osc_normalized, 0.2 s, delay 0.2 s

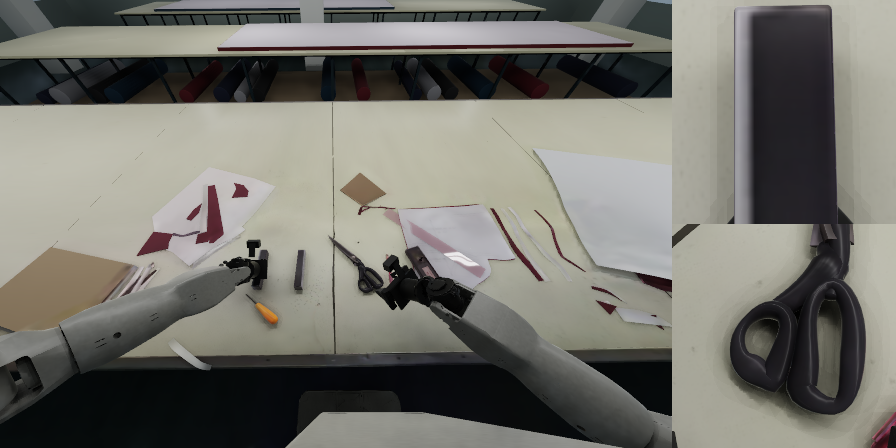R 439 -98 116, 47 45 -76, 70 -72 0, 75. L 546 354 17, 50 1 -87, 2 -100 -1, 29. Base. Head 0 51. Camera 158 60 772, 63 0 -78, 0 -100 0

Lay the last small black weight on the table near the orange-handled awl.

[0.000, 0.000, 0.000, 0.000, 0.000, 0.000, -0.67, -0.002, -0.036, -0.004, -0.024, 0.002, -0.016, -0.03, 0.000, 0.000, 0.000, 0.000, 0.000]
